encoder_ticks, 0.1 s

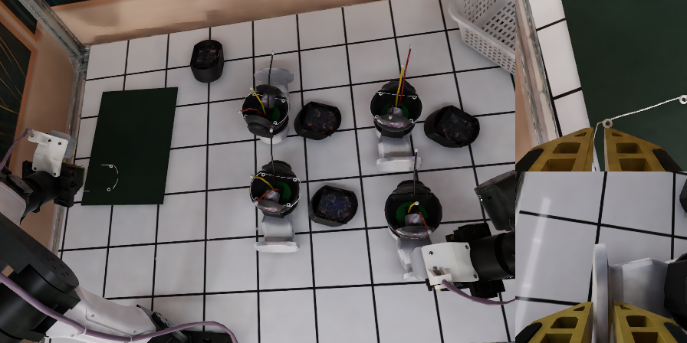R joints 30 63 35 -43 -32 -71, 147 -124 83, -2 59 -81, 97 22 14, 11. L joints 50 99 59 -23 31 58, 315 542 70, 64 -4 -77, -23 -96 -14, 4. Camera -10 -20 877, 36 22 -91, 8 -98 -20
2387,2768,2449,1558,1685,1243,11,2615,3173,2719,1781,2397,2704,4

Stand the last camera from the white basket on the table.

2394,2774,2444,1536,1695,1244,0,2615,3173,2719,1781,2397,2704,0
